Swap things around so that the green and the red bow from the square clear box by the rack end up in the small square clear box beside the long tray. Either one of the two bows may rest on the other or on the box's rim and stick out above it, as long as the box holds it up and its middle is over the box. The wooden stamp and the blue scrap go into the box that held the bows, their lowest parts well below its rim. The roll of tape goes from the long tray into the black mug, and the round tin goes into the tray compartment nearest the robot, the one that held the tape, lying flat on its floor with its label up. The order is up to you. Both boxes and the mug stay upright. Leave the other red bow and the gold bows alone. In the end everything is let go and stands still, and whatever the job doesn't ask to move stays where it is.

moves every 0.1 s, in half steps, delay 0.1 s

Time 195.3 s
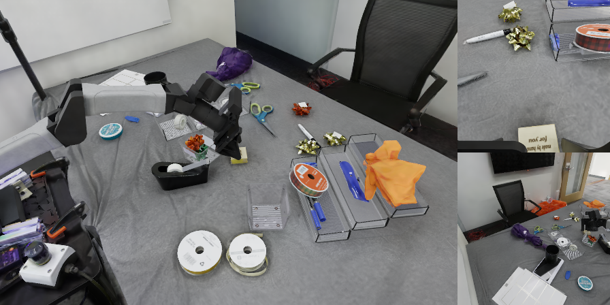C541 R500648418577564497496500400074

R500520498
R500510498
R500504498
R500504498
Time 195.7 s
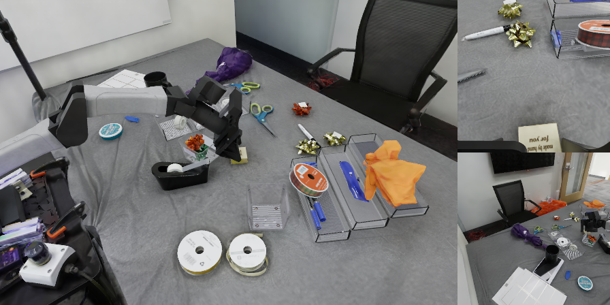C541 R500650418576564497496500400074

R500504498
R500504498
R500504498
R500504498
R498504498
R496504496
R496504496
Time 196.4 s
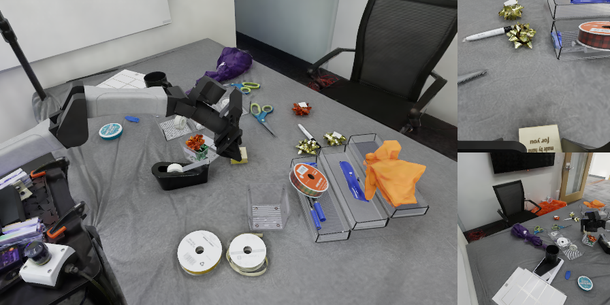C541 R501650418577564497496500400074

R496504496
R496504496500500502463
R496504496500500502463
R496504498500500502477
R494506498500500504489
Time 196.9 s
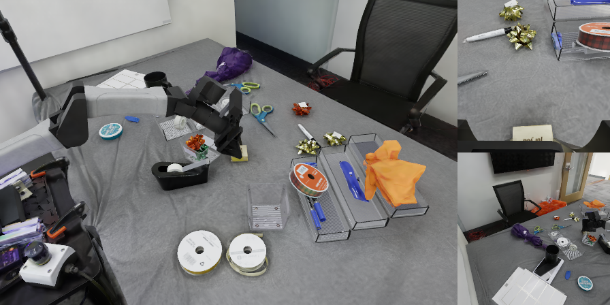C541 R501650418577563497496500400048

R492506498500500504489
R494506498500500504489
R492506498
R492506500
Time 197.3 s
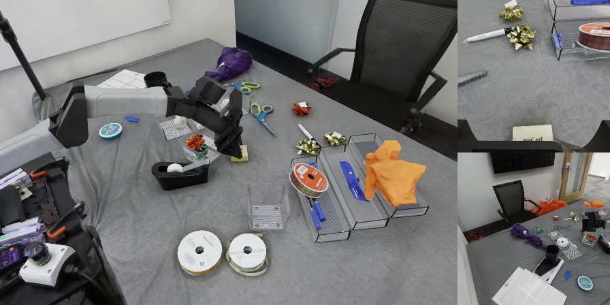C541 R501650418577563497496500400048

R492506500
R492506500
R494506498
R494506498
R494506498
R494506498
R494504498
R494504498
R494504498
R494504498
R494504498
R502448502502500494490
R512392506506500486490
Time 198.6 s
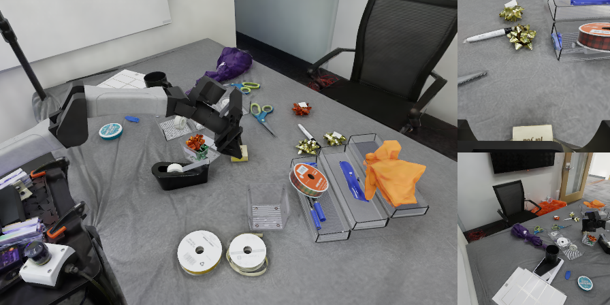C541 R501650418577563497496500400048

R516348506509500478490
R526306511513500470490
R534266495515500464490
R544232481517500456490
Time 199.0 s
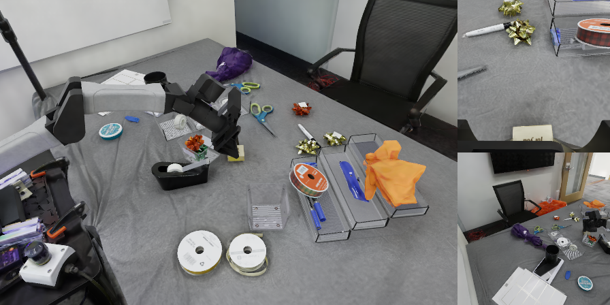C541 R499649417575566497497499400048

R547238441515500458490
R550256395511500462490
R541294355505500470490
R532332335499500478490
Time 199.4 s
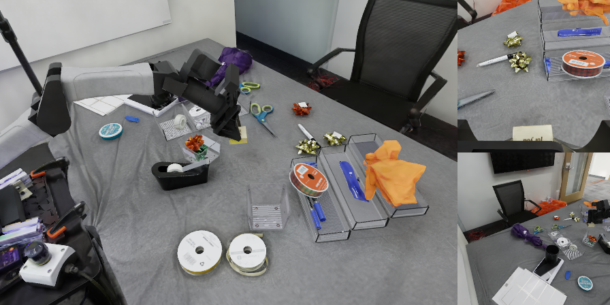C541 R501626410579561500497504400048

R516368338494496486490
R506384352494492490490
R493406370494488494490
R487416376494486494490
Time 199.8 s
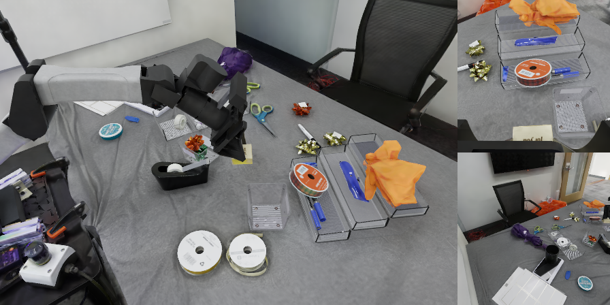C541 R502620382576565496493502400048

R487430394496488494490
R492440408496488494490
R503444438496490490490
R509446462496490488490
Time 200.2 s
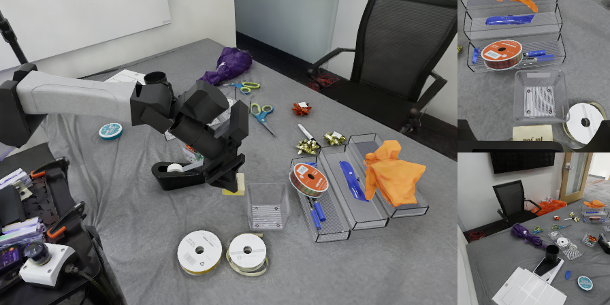C541 R497626363568573498495501400048

R516438484496492484490
R520432492496494482490
R526426499497494478490
R526424499497496478490
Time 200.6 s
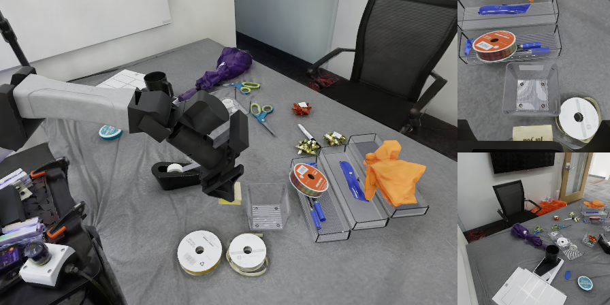C541 R495628360565576500497502400048

R528424497497496478490
R528422497497496476490
R528422497497498476490
R528424499497498478490
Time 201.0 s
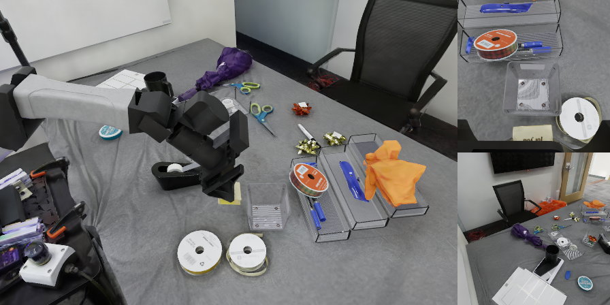C541 R495628360565576500499501400048

R526432499498500480490
R522448499498500484490
R514470498500500490490
R506490498
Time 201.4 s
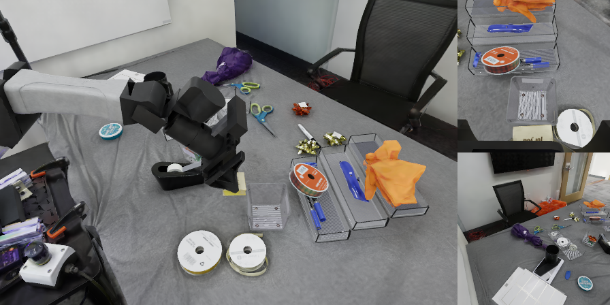C541 R498619360572570500500501400048

hold
R498508500
R498508500
R498508500
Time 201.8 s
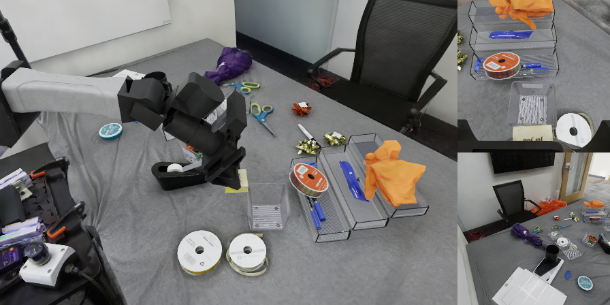C541 R499618360573568500500501400048

R496512500
R496514500
R494516500
R494516500
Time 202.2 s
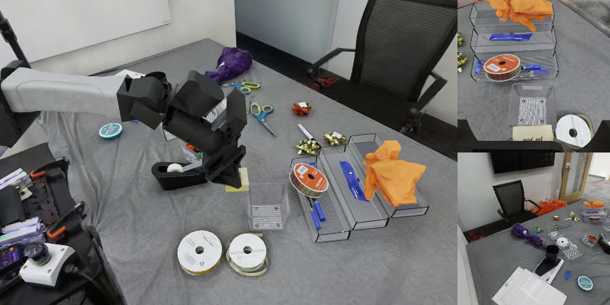C541 R499617360574568500500501400048

R494516500
R504516500500500502490
R514518500500498498490
R540520501500496490490
R566526502500492482490
R590538502501488474490
R600552500499486470490
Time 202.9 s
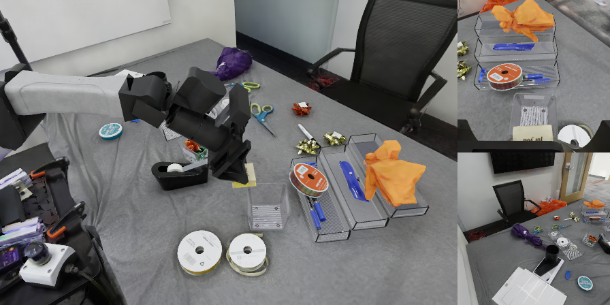C541 R505614361578562502502501400048

R578554498499488476490
R562568495498490482490
R550576493498492488490
R542560493498494488490
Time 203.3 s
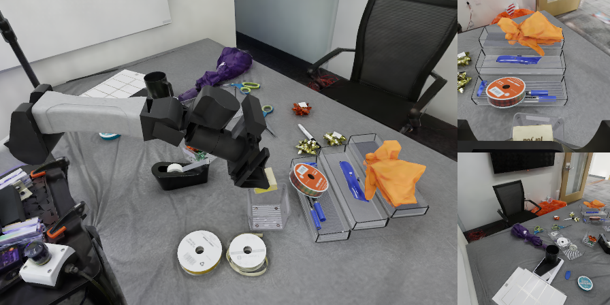C541 R515621362584554507508501400048

R526568493498498496490
R512572492500498502490
R508576492500500504490
R506574492
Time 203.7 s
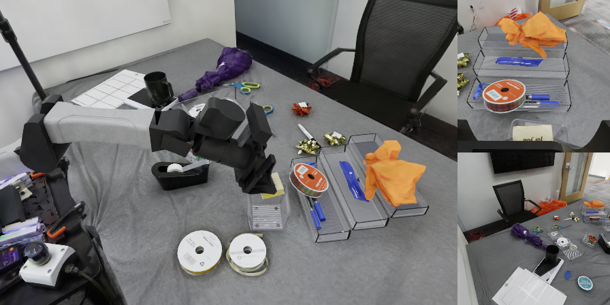C541 R518625362585552509510501401048

R504576490500500508490
R502576490500500508490
R500574490500500508490
R494574490500502510490
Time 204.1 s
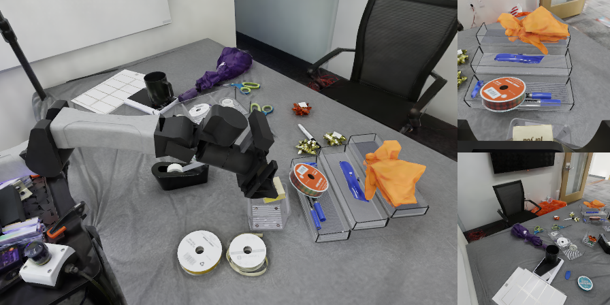C541 R519629363585552509511501401048

R494568492500502510490
R494574492498502510490
R494580492498502512490
R492584490500502512490
R492582490500502512490
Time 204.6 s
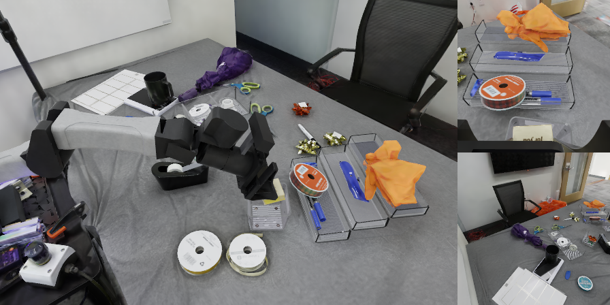C541 R519630362585552509511501401048

R492570490498502510490
R494564492498502508514
R494564492500502510509
R494564490500502508507
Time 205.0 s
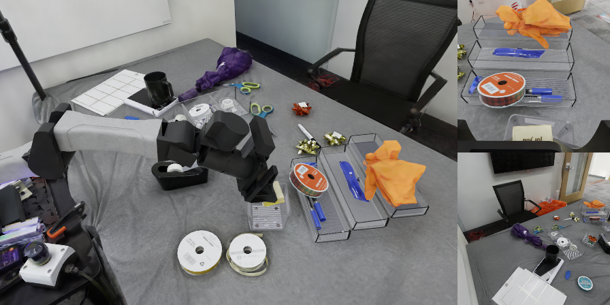C541 R518632362584553509511501401050

R494562490498502508495
R494556490498502508500
R494544492498502506500
R496528494
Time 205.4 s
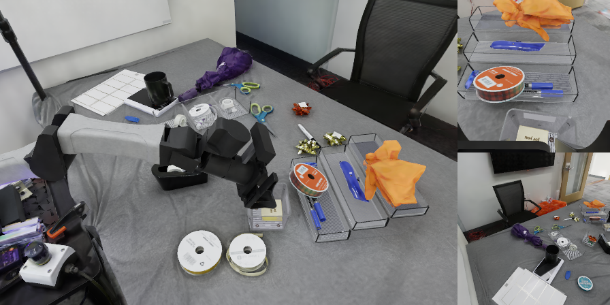C541 R518638362583556509510501401057

R500508496
R504490498
R506486500
R504488500
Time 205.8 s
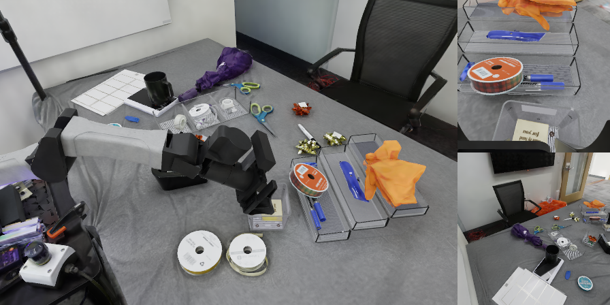C541 R517641362581557509510501401057

R502492500
R500492500
R500492500
R500494500
R500494500
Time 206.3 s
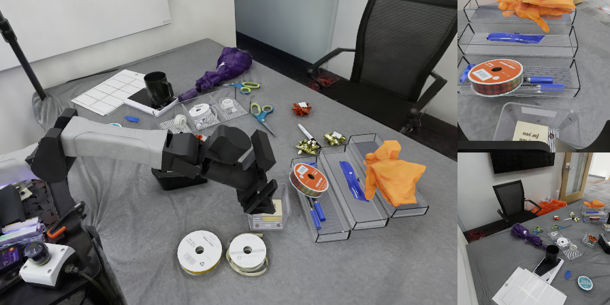C541 R517641362582557509510501401057

R500494500
R500494500
R500494500
R500494500
R500494500
R500494502
R500494502
R500494500
R506438500500498492500
R510384500500498482500
R510344502501498476500
R508308504501498470500
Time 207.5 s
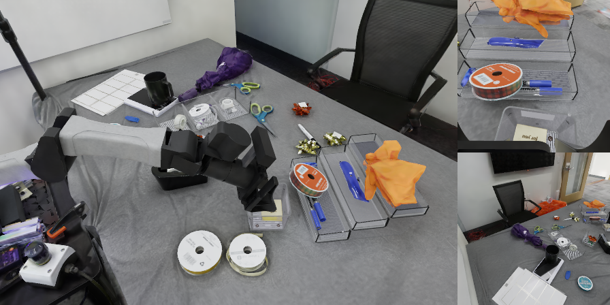C541 R518637361583555509510500401057

R495322550499488476500
R480358594496478486500
R457420635496468500495
R438478677494458514495
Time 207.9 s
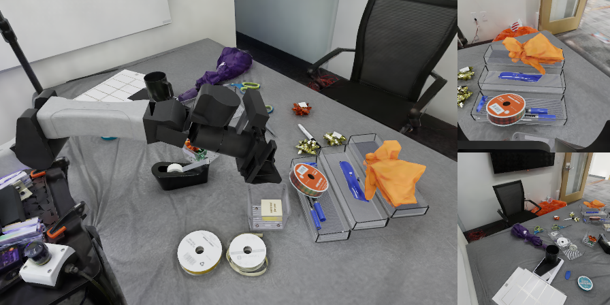C541 R519613365589544510513497401055

R419510690491454522500
R412508684492452520500
R402488664492454518495
R400462648494454512495
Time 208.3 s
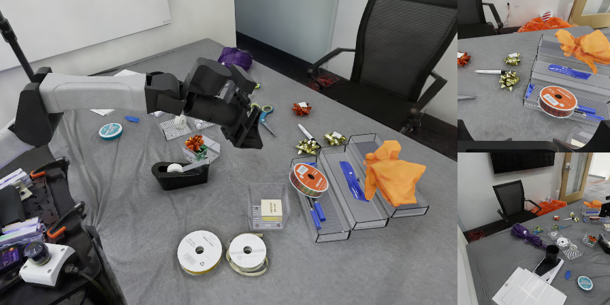C541 R509617394580554526534495406051

R397444642496454506495
R389444637496454506500
R379456631494454508488
R371470635494452510491
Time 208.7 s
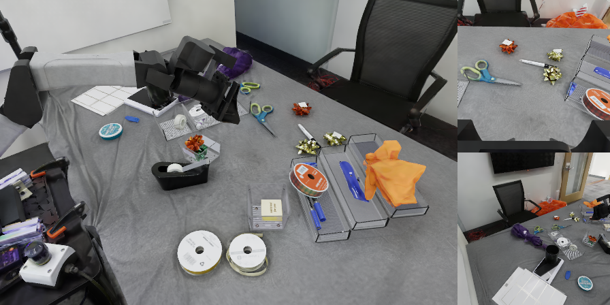C541 R495613415571559540553493415041

R357488631492450514500
R351498621492450516500
R347508606492450518500
R346512596492452518500
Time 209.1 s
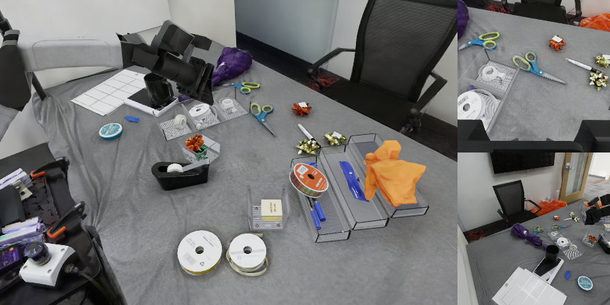C541 R476614435556565551572493431035

R352516581492456518500
R358518569492458516500
R377522551492464516500
R393524537494470516500
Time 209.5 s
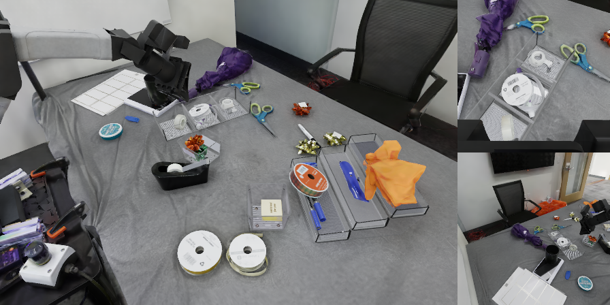C541 R456619449538573557585496448035

R419526522494478514500
R436528510496484514500
R456514505498488510500
R468504501500492508500
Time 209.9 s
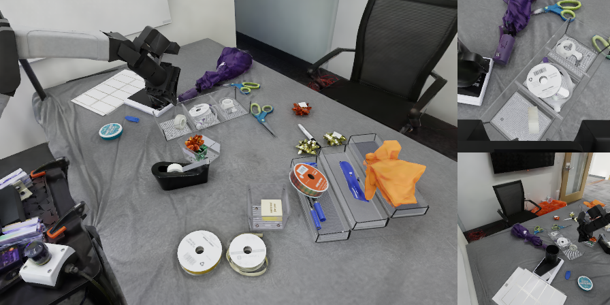C541 R446625452528578556590499456035

R472498503502492506500
R474498503502494506500
R474498503502494506500
R474498503502494506500
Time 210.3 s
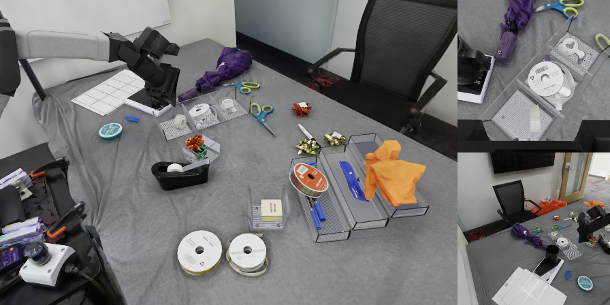C541 R446626452527578556590500457035

R476498503502494504500
R482492504
R490486504
R500480504
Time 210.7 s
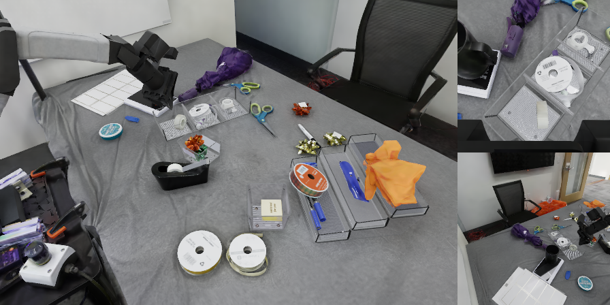C541 R442628452523579557591503459035

R504484502
R506492500
R504502500
R504506500
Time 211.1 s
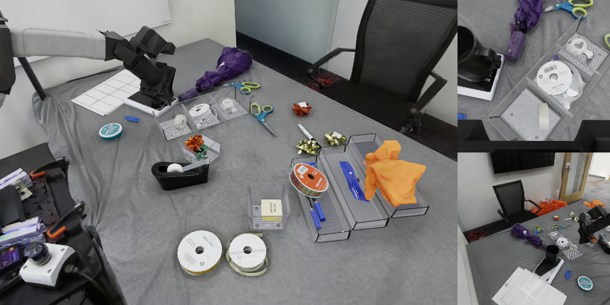C541 R442625453524578558592502460035

R504506500
R504506500
R504506500
R504506500
R504506500
R504506500
R504504500
R504504500
R510510504
R516516510502500498500
R531532525504498496500
R547548539504496492500
R555568549504494492500
R555580549504494494500
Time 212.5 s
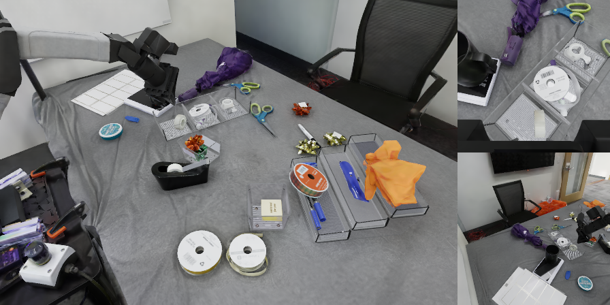C541 R446627455526576559592500460035

R537580533502496498500
R523574523500496502500
R510562512500496504500
R508552510500498504500
